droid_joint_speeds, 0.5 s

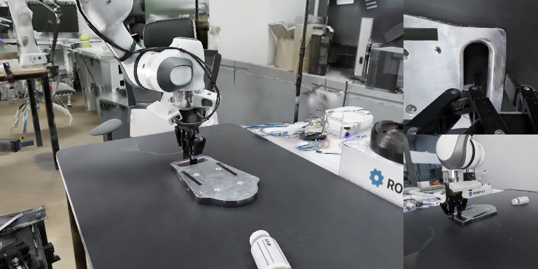R joints 45 50 -18 -92 22 140 14, 598 342 19, 0 0 -100, -4 100 0, 35. Camera 140 -528 438, 47 82 -33, 87 -50 0

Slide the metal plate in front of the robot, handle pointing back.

[0.00, 0.00, -0.01, 0.01, 0.00, -0.03, 0.02, 1.00]
